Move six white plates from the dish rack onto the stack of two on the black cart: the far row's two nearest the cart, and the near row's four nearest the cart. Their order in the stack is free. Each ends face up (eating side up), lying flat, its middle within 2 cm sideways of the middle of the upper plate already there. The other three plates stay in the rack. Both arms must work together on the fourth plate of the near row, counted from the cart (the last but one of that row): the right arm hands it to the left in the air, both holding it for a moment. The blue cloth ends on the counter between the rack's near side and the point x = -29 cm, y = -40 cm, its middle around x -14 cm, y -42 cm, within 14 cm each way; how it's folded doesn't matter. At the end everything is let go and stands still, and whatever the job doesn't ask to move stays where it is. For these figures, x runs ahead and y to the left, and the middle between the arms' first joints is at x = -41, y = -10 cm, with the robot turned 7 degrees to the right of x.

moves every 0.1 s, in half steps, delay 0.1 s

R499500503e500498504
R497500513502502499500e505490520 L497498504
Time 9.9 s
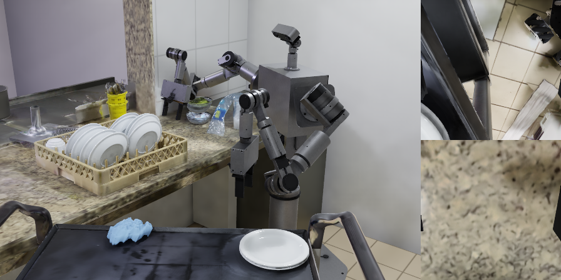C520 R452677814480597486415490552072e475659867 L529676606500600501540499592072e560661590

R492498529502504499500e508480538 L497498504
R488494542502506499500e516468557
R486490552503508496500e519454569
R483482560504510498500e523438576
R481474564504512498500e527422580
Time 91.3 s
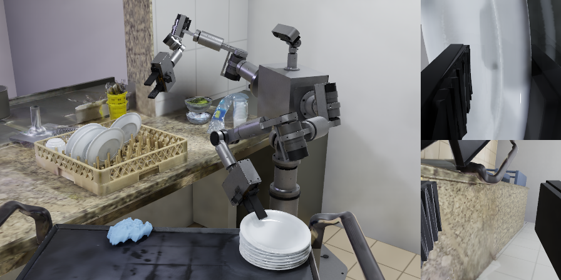C520 R441617708464539415485408464052e460583843 L539681568542564435466577554022e557608577

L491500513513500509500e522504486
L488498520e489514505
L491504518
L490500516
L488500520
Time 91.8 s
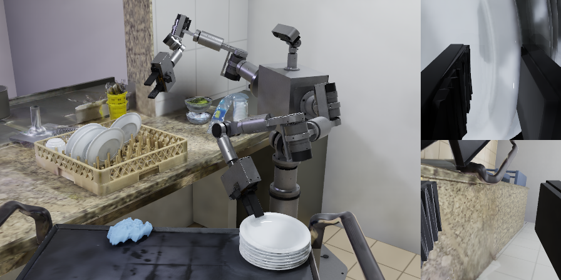C520 R441617708464539415485408464052e460583843 L536681572538571441462570560022e560607575

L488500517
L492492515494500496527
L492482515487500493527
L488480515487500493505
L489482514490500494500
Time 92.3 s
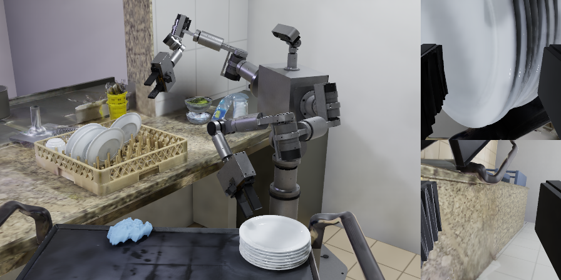C520 R441617708464539415485408464052e460583843 L534678576540566437464575556049e554608580

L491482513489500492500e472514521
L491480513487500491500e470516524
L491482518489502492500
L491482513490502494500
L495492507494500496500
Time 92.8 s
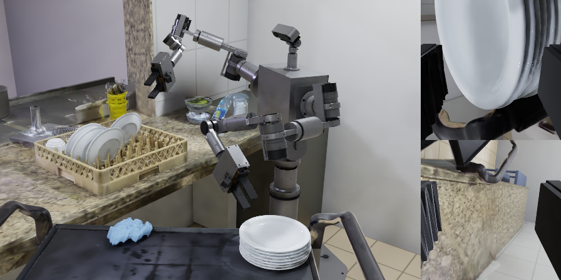C520 R441617708464539415485408464052e460583843 L531673580544556430470583547049e546610586

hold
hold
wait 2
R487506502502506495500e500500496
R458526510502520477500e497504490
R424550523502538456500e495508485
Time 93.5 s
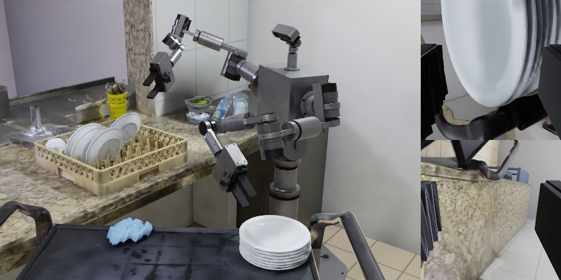C520 R438618709462540417479409465052e460583842 L531672580545554429471584545049e544611587

R399570536501552441500e492512479
R395588549500564428500e492516475
R402602563499572422500e491518473
R422602567499574422500e490520471
R441594568498574425500e492522471
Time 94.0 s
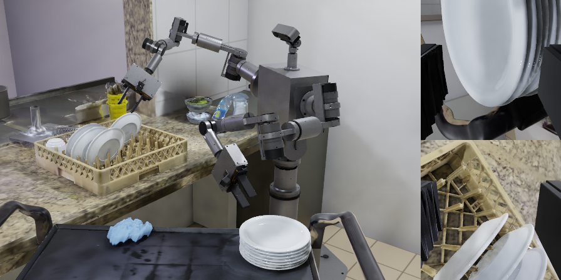C520 R412640722456568441416445499052e458587837 L531672580545554429471584545049e544611587

R461580560496570435500e492520475
R476564550497558445500e494518479
R487544536497544459500e495514482
R492524520499526476500e497508490
R498508505501508493500e500504496
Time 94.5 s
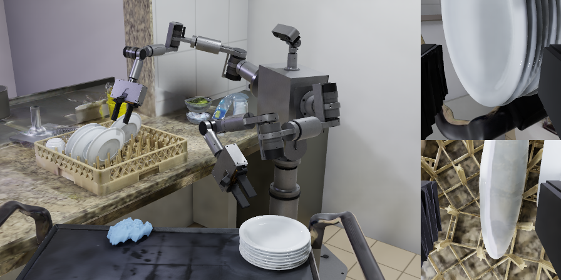C520 R404658736471587459413494549052e456591831 L531672580545554429471584545049e544611587

hold
hold
hold
hold
R496510493497496499482
R494520488495492496482
